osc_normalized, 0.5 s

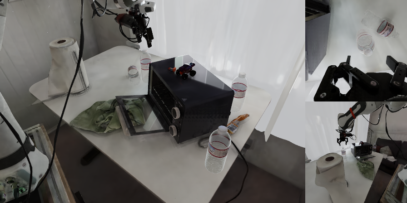R 681 273 226, 13 1 -99, -3 100 0, 86. Camera 155 -573 634, 42 66 -62, 81 -58 -6

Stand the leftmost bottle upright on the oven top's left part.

[-0.008, 0.015, -0.273, -0.003, 0.003, 0.008, -0.99]
